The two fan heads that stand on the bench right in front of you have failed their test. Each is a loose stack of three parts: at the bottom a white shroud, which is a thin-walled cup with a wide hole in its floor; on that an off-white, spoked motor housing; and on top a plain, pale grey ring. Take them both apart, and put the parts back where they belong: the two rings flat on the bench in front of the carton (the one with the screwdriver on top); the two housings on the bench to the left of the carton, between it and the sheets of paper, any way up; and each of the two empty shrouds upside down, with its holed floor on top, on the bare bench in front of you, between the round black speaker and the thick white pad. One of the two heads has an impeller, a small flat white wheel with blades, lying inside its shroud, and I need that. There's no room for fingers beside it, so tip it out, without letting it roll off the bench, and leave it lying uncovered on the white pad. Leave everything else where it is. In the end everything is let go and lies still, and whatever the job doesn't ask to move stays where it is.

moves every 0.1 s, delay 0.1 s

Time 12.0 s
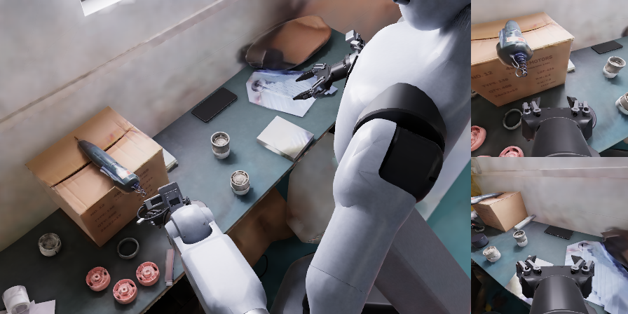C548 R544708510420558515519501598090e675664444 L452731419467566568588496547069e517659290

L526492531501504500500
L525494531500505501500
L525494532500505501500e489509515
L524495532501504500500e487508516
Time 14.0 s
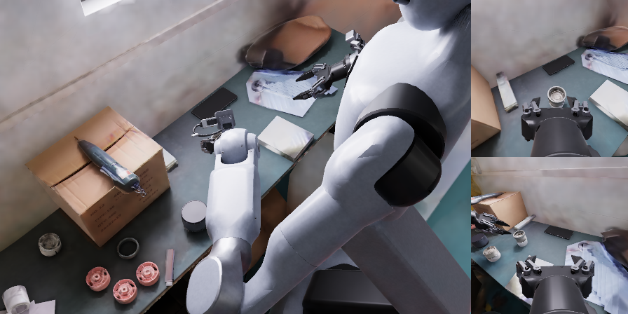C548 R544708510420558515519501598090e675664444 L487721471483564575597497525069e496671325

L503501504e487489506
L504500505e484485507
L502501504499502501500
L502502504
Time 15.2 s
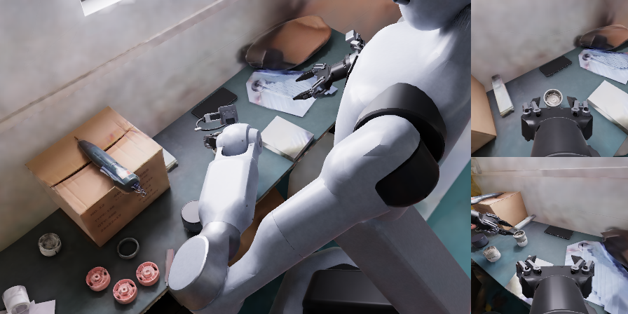C548 R544708510420558515519501598090e675664444 L489721475484565575597498523069e489665329

hold
hold
hold
L498510508
L496518515
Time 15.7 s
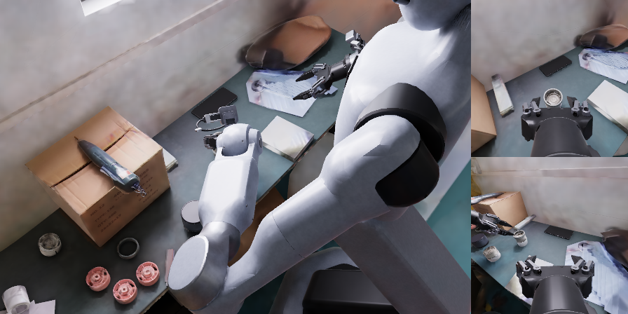C548 R544708510420558515519501598090e675664444 L489722475484565575597498523069e489665330

L497519515
L498515510e491494514
L499513509e490491513
L498508506500500501475
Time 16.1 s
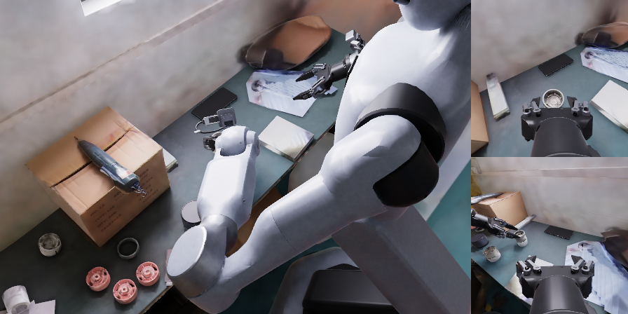C548 R544708510420558515519501598090e675664444 L488728480484565575597497523069e488666335

L500504503500500500475
L500502501500500500482e496494503
L501501501500501500489e495494503
L500489499499501500490
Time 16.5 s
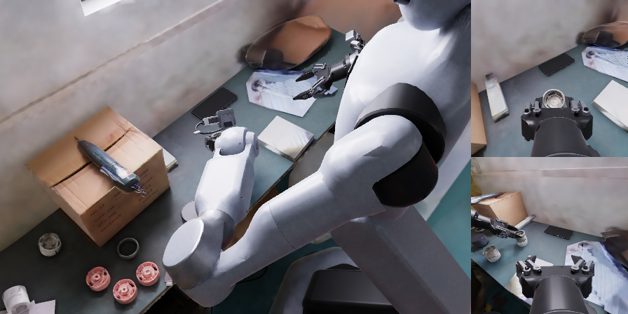C548 R544708510420558515519501598090e675664444 L488729481484564575597498523056e486664337

L500477498499500500490
L499478500
L501490502
hold
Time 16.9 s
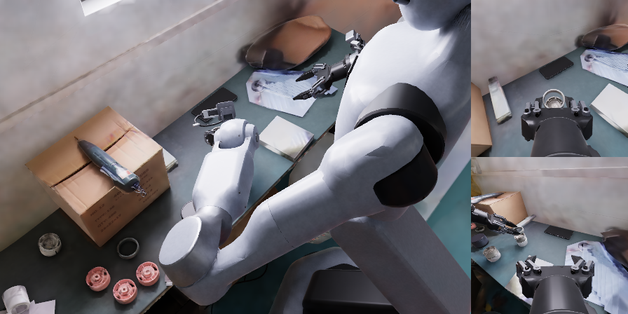C548 R544708510420558515519501598090e675664444 L488723480484565574597498523056e485661336

hold
L494501487
L487504473500501500490
L481505466
L483507468500501500490
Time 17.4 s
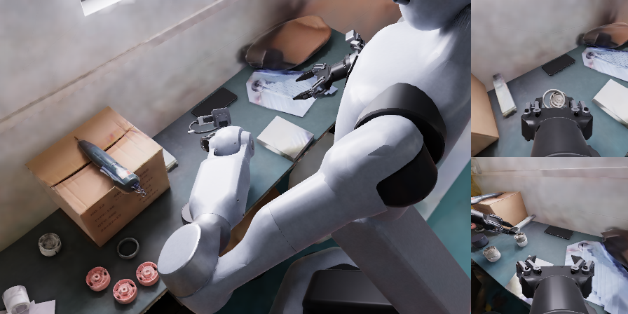C548 R544708510420558515519501598090e675664444 L484725474484565574597498522056e485659330

L484508470e502481473
L483511469500501500490e503482474
L481511469
L478511469500501501490
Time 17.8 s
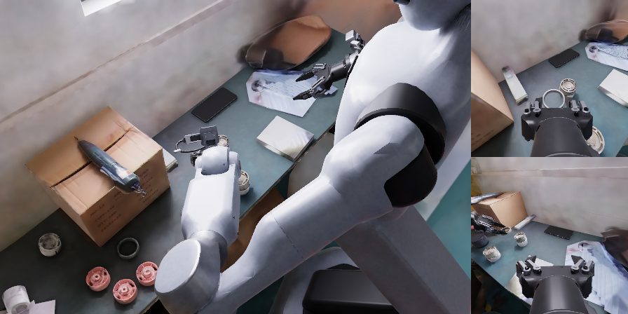C548 R544708510420558515519501598090e675664444 L479727463486564575598497520056e486653320

L477510470
L475509470
L474508470
L473507471499500500490
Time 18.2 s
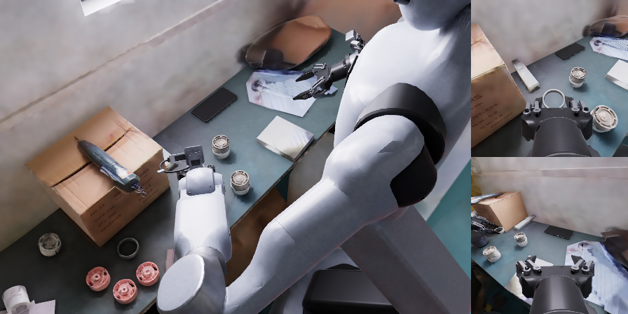C548 R544708510420558515519501598090e675664444 L470731450487564576598498519056e489648310

L473506471e510495484
L472504471e511496484
L473504471500500500490
L473505471
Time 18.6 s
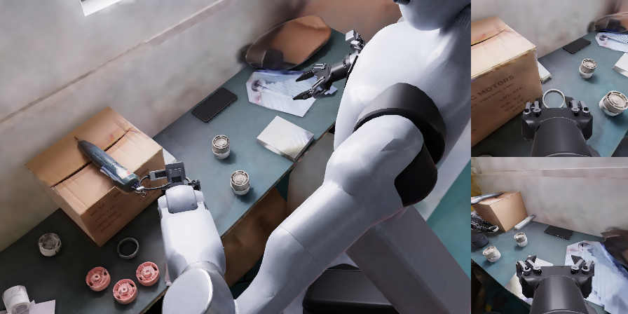C548 R544708510420558515519501598090e675664444 L461734439488565575598498518056e492645304

L471505471
L471505471
L473510472
L476515474500500501490
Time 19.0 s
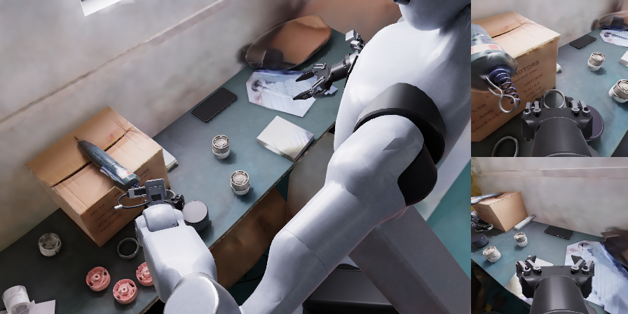C548 R544708510420558515519501598090e675664444 L452735429489564576598497517056e494642301

L480516476e505506498
L486513481e505506498
L490512489
L494513494
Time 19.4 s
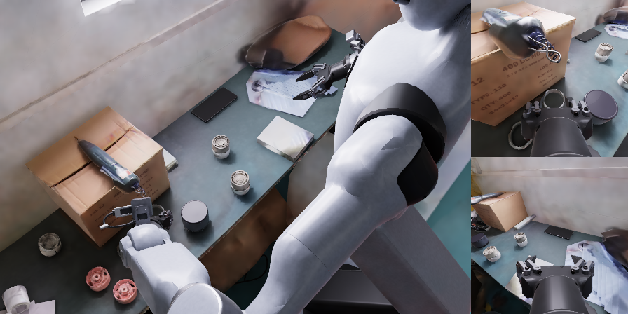C548 R544708510420558515519501598090e675664444 L444741420488564575599498517056e496643300

L497514496
L499512497
L499510497500501500490
L499508498
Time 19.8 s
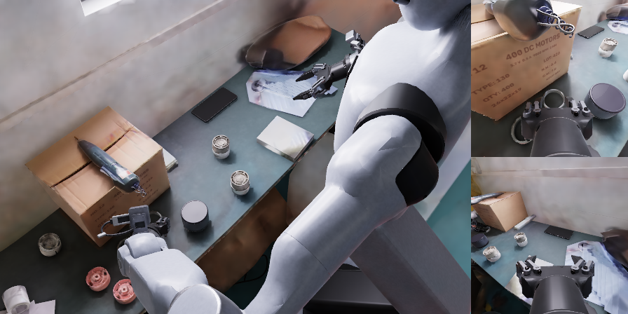C548 R544708510420558515519501598090e675664444 L443745418488564576599499517056e496645301

L499505499
L500504500
L501505501
L502507502
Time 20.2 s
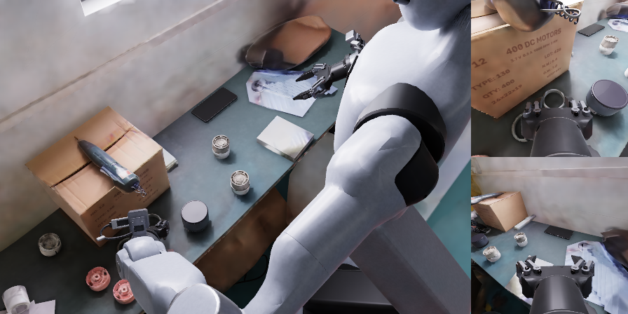C548 R544708510420558515519501598090e675664444 L442747418488564576599499517056e495646301

L502506502
L501503501500500500514
L500501500500500500514
L500500501500501500512
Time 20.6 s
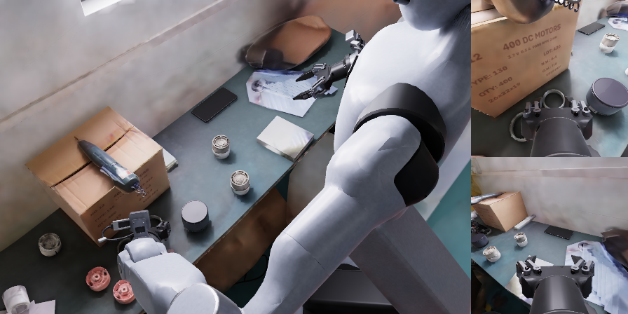C548 R544708510420558515519501598090e675664444 L442749418488565575599499517061e495647302

hold
hold
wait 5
L502491490
L503483480
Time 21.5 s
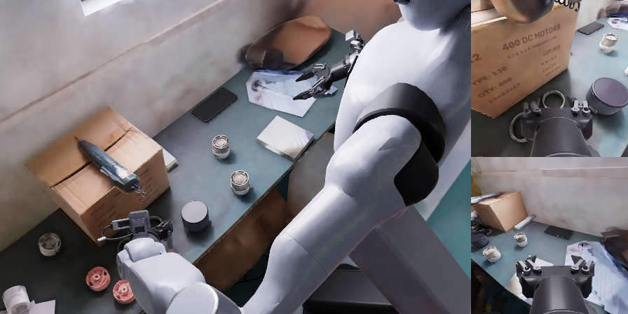C548 R544708510420558515519501598090e675664444 L443748418489565576599498516069e496646301

L512464483
L522449495
L531456510
L534473514
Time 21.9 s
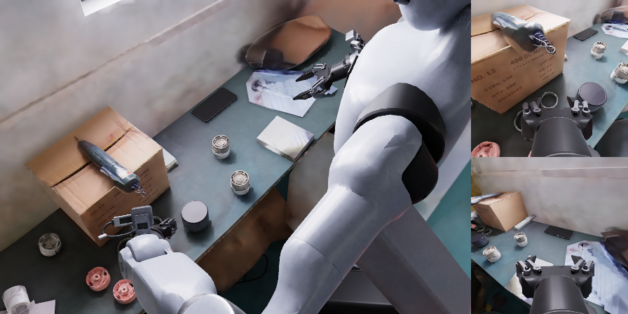C548 R544708510420558515519501598090e675664444 L448735412488565575599499517069e500638293

L536485513e511498490
L535492513e510502493
L535496516
L537497518
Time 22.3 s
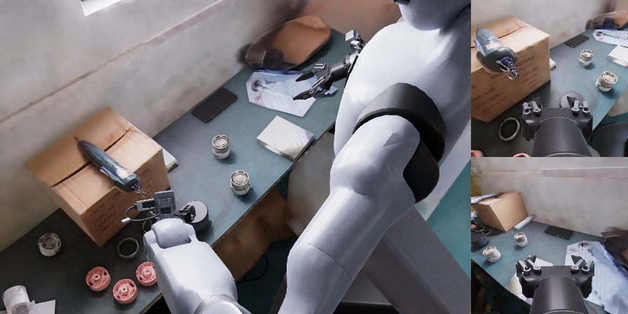C548 R544708510420558515519501598090e675664444 L460730418488565575599499517069e503636290

L537498518
L538499519
L537499519
L537498520
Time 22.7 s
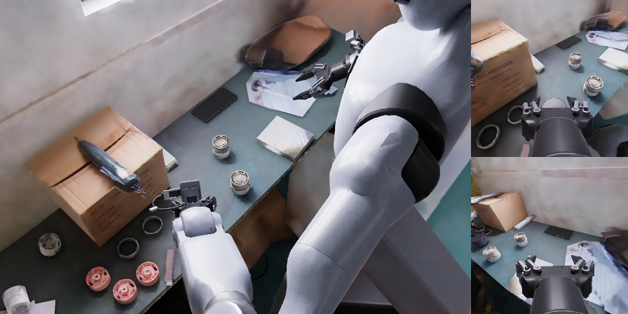C548 R544708510420558515519501598090e675664444 L473729424488565575599499517069e504639290

L537498520e502516504
L538498520e503518505
L536497520
L534497518
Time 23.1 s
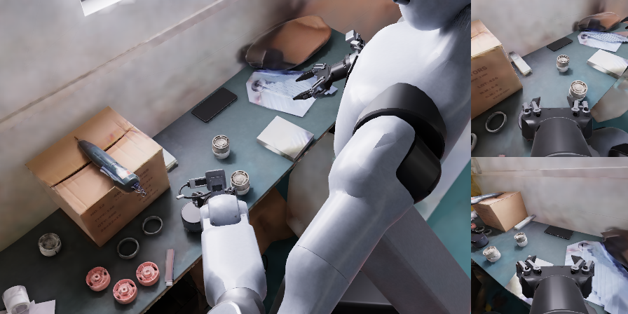C548 R544708510420558515519501598090e675664444 L485729431488565575599499516069e504644292

L530497515
L525498512
L520499510
L517500508
